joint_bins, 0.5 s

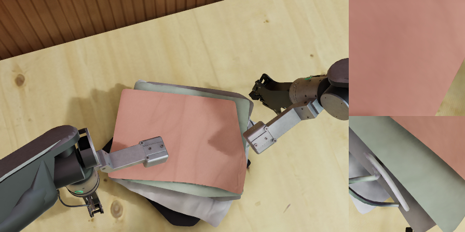R joints -80 122 42 -103 12 8 16, 454 -198 50, 43 34 -84, 77 35 53, 0. L joints -88 46 114 -107 -34 60 -48, 334 179 47, -9 4 -99, -99 -9 9, 0. Camera 143 71 1060, 30 -9 -95, -28 -96 0

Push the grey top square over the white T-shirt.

130 125 122 98 111 139 122 0 126 111 126 163 103 132 136 0
